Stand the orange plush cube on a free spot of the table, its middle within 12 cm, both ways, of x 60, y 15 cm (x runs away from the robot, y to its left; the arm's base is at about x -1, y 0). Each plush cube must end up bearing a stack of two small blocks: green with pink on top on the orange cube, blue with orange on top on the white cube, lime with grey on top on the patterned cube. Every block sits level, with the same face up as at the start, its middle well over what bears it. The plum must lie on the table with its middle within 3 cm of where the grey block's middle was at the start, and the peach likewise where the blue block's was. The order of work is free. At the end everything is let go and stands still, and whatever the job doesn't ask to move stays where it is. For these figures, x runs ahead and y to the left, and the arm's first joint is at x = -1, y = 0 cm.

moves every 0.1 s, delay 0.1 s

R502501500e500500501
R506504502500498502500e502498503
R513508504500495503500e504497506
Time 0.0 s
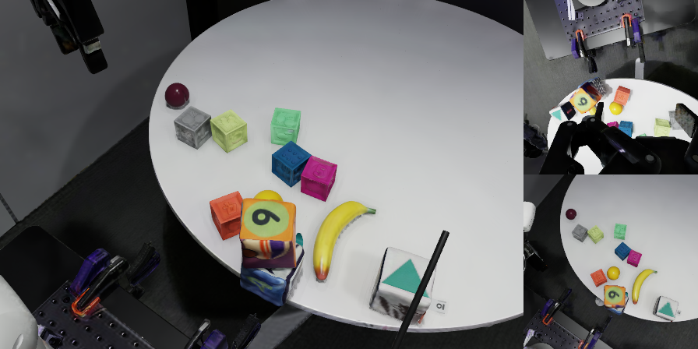C550 R449600368518597481438526574088e401520268

R522514506500491505500e507494510
R532520507501487507500e510492514
R542525506501485509500e512491518
R549530504501482509500e514490521
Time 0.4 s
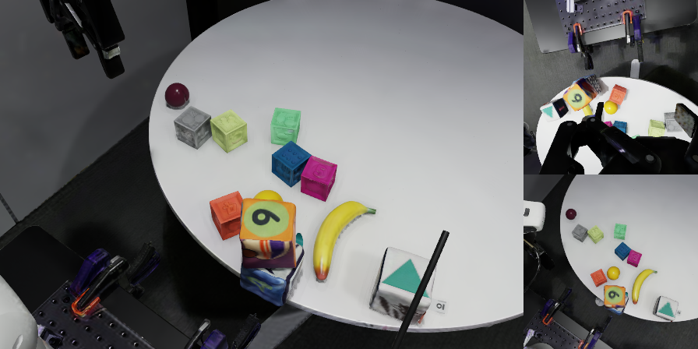C550 R454604370514598484429521568088e404519270

R554534502502480509500e517489523
R556537499502479509500e519489524
R557540495503477508500e521489525
R558543491503477507500e523490525
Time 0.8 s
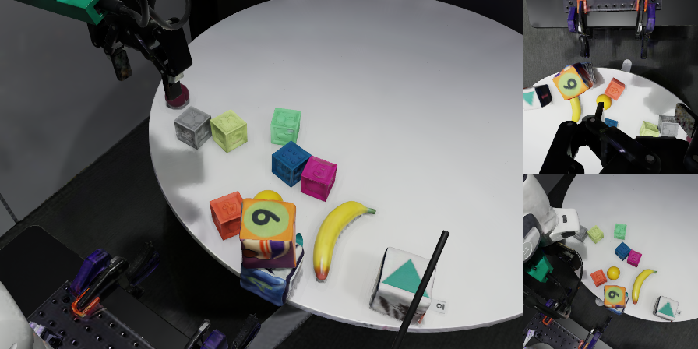C550 R470614370506599489416511553088e409516276

R558544486504476506500e524491524
R556545482504476505500e525492524
R554545478504476504500e526493522
R550544474503477503500e525494521
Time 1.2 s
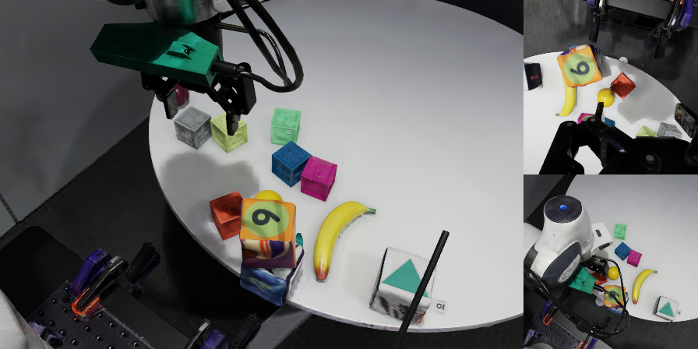C550 R486628365501600495406503533088e416513282

R546542472503479502500e525496519
R541539470503480501500e523497517
R536535470503482500500e521498514
R530530472503484499500e518499511
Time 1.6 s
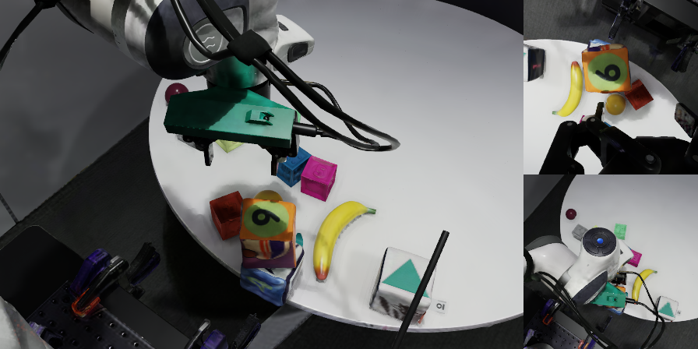C550 R497640357499600499401499514088e423512287

R525525475502486499500e515499508
R519519479501488499500e511500506
R514512485501491498500e507500504
R510506490501494498500e503500502
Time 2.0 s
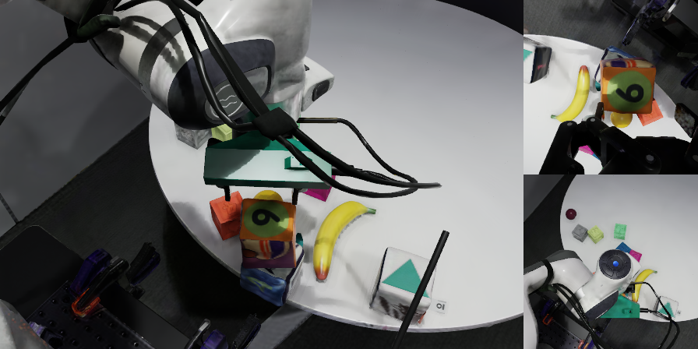C550 R502647351498600500400498503088e428512290

R507502493500496498500
R506500495500498498500
R506500495
R506500495
